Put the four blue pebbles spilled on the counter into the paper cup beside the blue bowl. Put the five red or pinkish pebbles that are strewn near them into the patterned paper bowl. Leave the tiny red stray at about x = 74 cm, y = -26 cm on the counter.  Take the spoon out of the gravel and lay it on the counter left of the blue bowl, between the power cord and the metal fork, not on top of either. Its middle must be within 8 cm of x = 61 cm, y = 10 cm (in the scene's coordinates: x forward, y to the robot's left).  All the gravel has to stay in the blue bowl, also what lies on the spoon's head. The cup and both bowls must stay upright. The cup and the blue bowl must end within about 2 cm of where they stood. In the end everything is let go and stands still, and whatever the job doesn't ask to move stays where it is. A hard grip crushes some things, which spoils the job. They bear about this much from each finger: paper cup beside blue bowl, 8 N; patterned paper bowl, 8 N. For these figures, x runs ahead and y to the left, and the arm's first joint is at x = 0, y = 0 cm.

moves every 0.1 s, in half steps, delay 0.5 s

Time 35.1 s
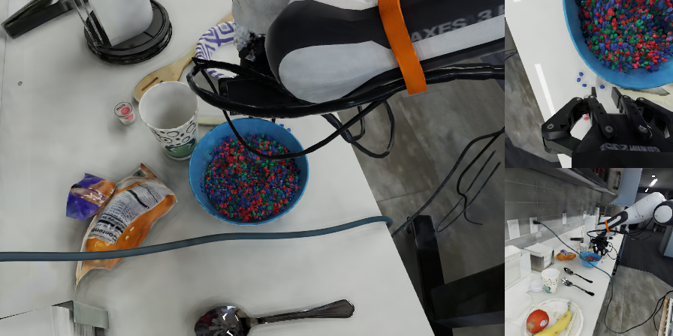C563 R504631341500600500401500489034e605518296

hold
hold
hold
R498504502500498500493
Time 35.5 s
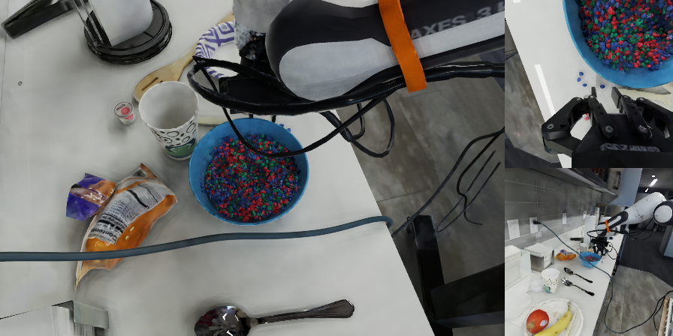C563 R504631341500600500401500489034e605518297

R496506501500498500493
R496508501500498500494
R498510502
R498512502
R498512502
R498512502
R498510502
R498510500
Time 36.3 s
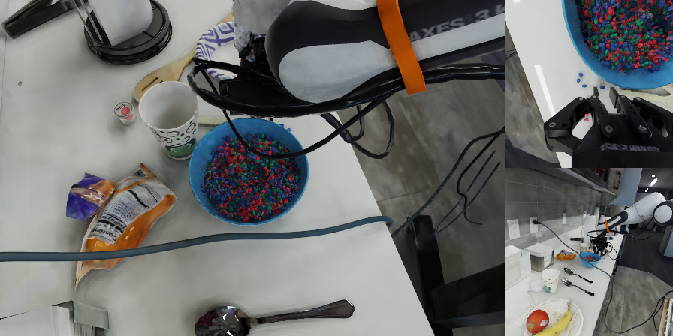C563 R504632341500600500401500489027e605518297

R500508500
R500508500
R500510500
R502510500
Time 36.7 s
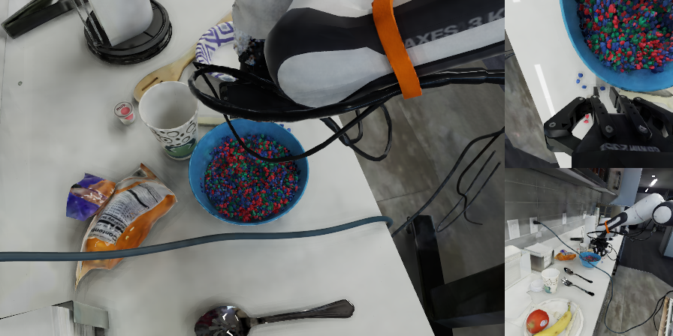C563 R504633341500600500401500489027e605519297

R502510498
R502510498
R502510498
R502510498
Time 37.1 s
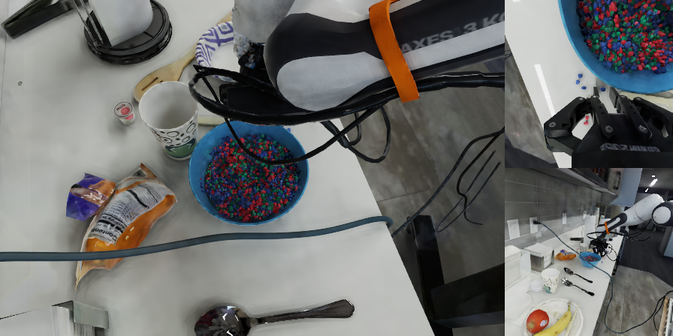C563 R504635341500600501401500489027e604519297

R502510498
R502510498
R502510498
R502510498
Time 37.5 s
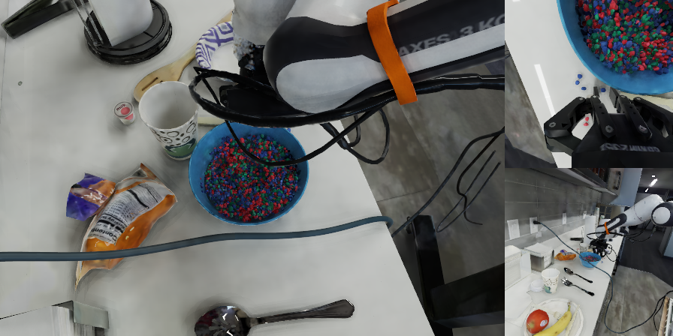C563 R504635341500600500401500489027e604520297

R502510498
R502510498
R502510498
R502504498
R502498498
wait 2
R502498498500500500473
R502498498498500500473
R502500498498500500475
R504494499500500500487
R504494499500500500494
R504494499500500500494
R504494499500500500494
R504494499
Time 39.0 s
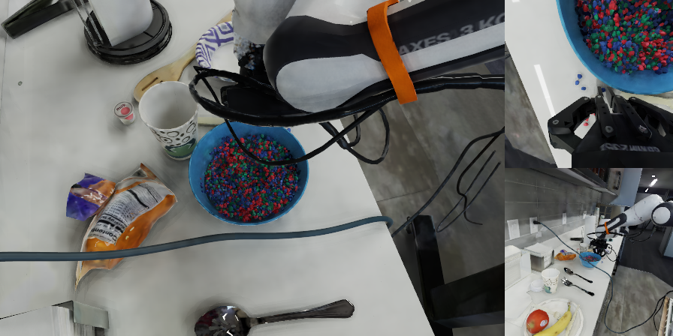C563 R504635341500600500401500489007e604520297

R504494499
R504494499
R504494499
R504494499
R502494498
R500494500
R500496500
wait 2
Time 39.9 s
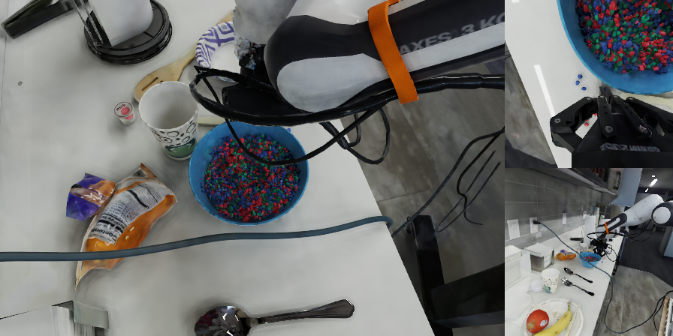C563 R504635341500600500401500490007e604519297

hold
hold
R501482504
R501462506
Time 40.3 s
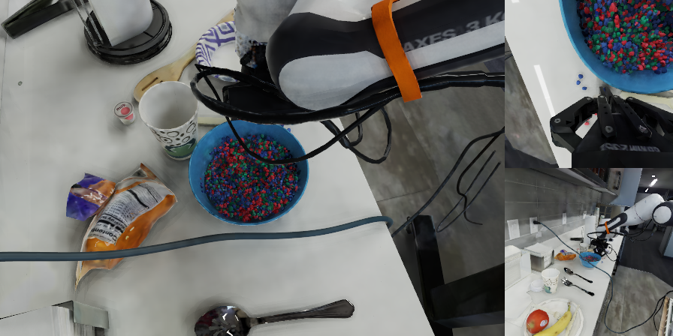C563 R504634341500600500401500490007e605519297

R498422510500492498494
R497390514502486498494
R485380513506464499494
R474386509513444499494
R463404502516428499494
R452422494518418502494
R447432489520414504494
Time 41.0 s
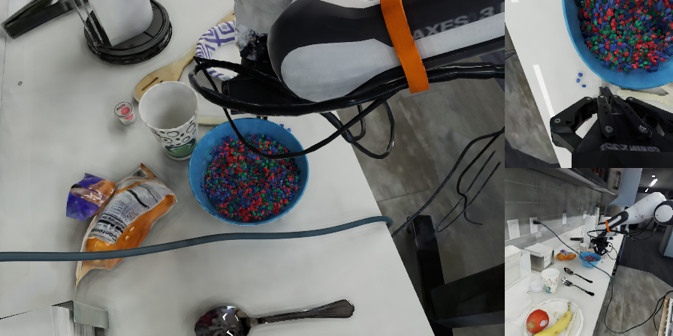C563 R504627340499600499401499487007e607516296

R443436488519412506494
R433438486517412508494
R421442486516414510494
R408452483514420511494
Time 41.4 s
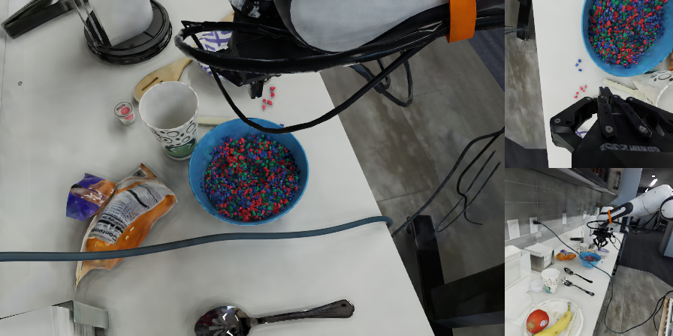C563 R499610340495600504410497456007e611512295

R396464478514424513494
R393498482512438511494
R394528488509452508494
R409570504507470506494
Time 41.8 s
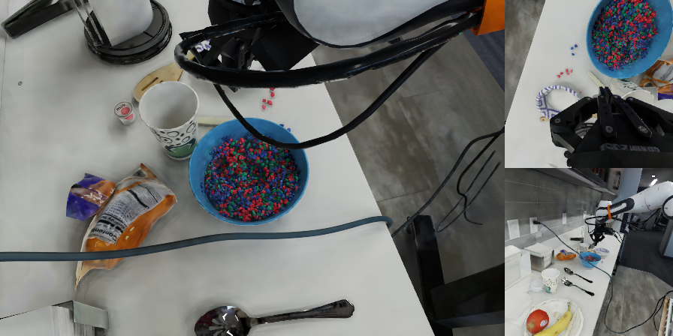C563 R491601335488599507439498421007e611512295

R423596517505482503494
R440600524504492503494
R450592524
R457568522
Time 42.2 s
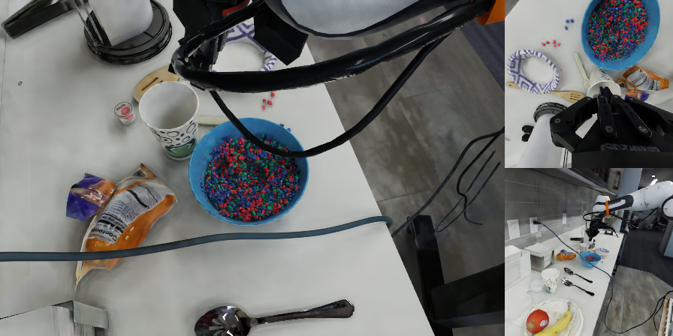C563 R481595329480598505466498406007e609514295

R464546517
R469524514
R473512511
R475506511502500502514
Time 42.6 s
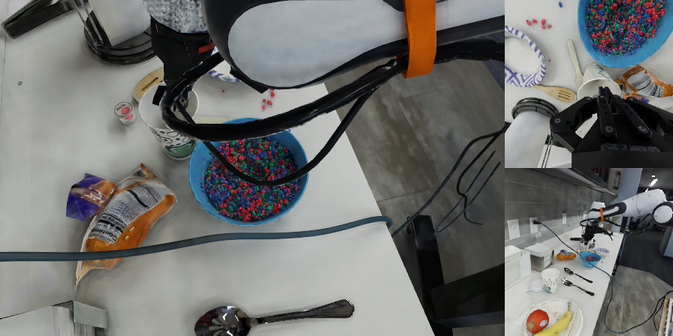C563 R473608329479598504476499403007e602522297

R477506512502500502507
R480508510502500502507
R481510510
R483512511
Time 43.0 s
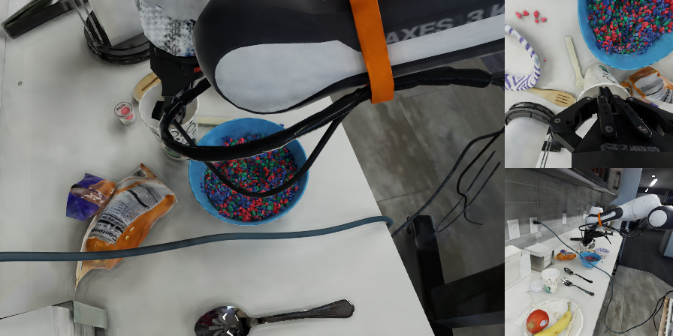C563 R471613329479598504476499403007e599525297

R488508510
R491504506
R495498503
R500496500
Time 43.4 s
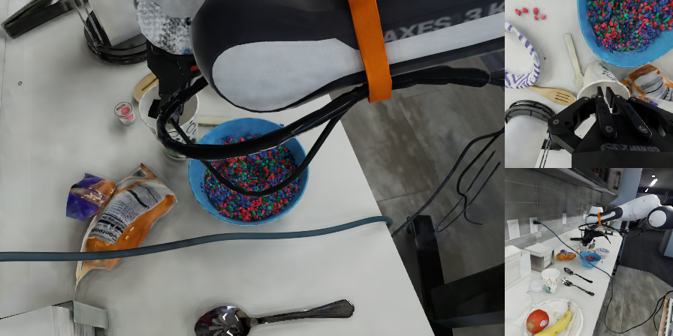C563 R471613330478597504476499403013e599526298

R502496498
R504496499
R506498499
R506498499
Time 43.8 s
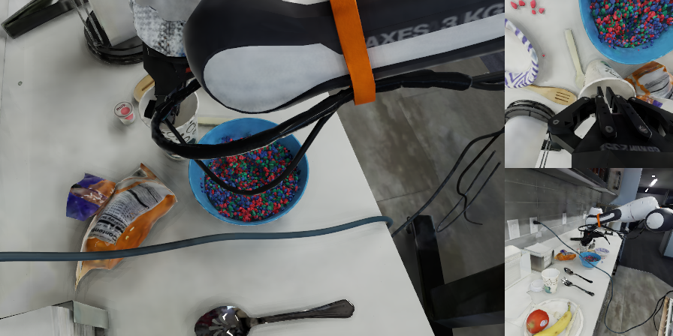C563 R468615331477597505476499403013e598529298

R506498499
R506498499
R506498499
R506498499
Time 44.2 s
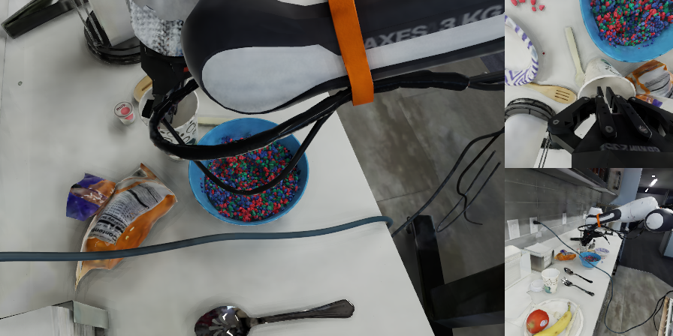C563 R468614331477597505476499403013e597529298

R506498499
R506498499
R506498499
R506500499
R506500499
R504500499
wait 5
R504480499
R509462498
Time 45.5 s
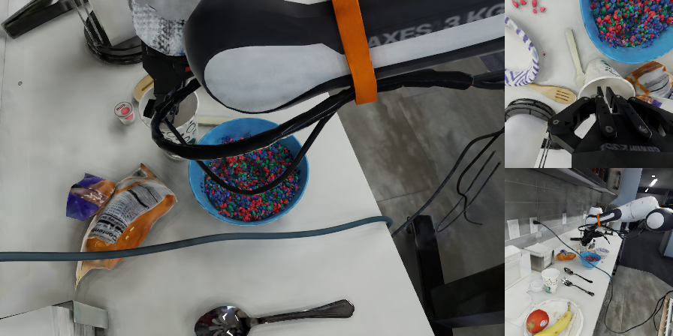C563 R469614331477597505476499403013e598528298

R519424498
R529394496500502498500
R550404504499516496505
R567424514499528494505
R590468527496548489510
R607502537495562485506
R615530536493572484510
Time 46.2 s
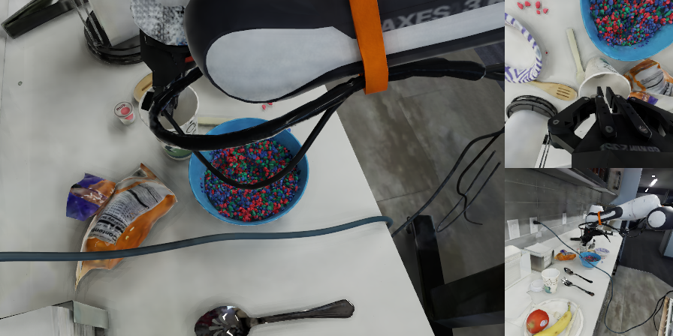C563 R469608331477597505476499403013e600526298

R616542532493578484500
R610554523491580486505
R605562516488580487500
R598568508488580489500
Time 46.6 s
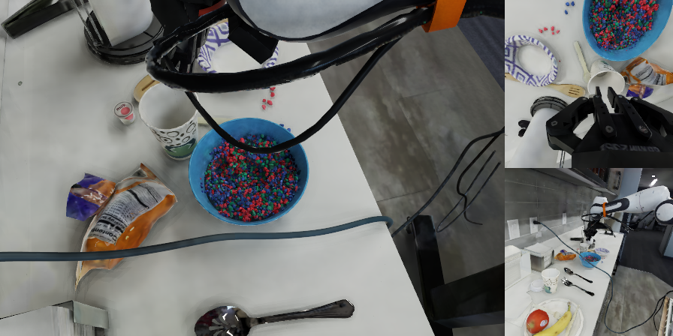C563 R478596333480598507461499408022e606518297

R591574505486580491500
R578582500484574497500
R566588497486570499500
R542594496489550502500
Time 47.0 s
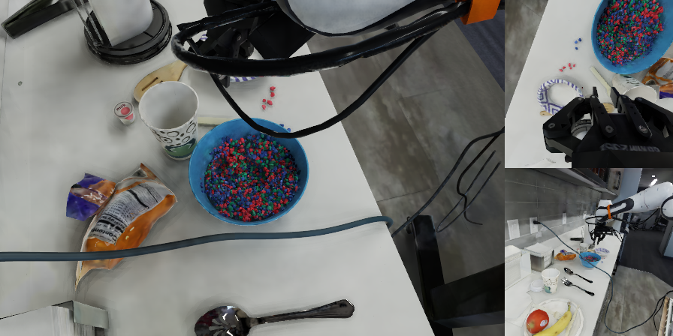C563 R496604340493599508425500433030e611512296

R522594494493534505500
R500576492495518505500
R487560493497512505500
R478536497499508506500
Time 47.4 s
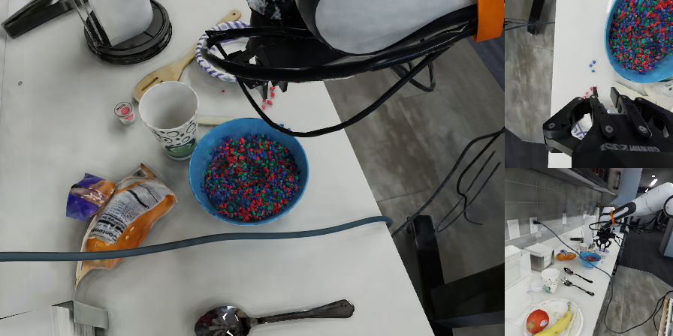C563 R509615342501600504408503462030e613510296

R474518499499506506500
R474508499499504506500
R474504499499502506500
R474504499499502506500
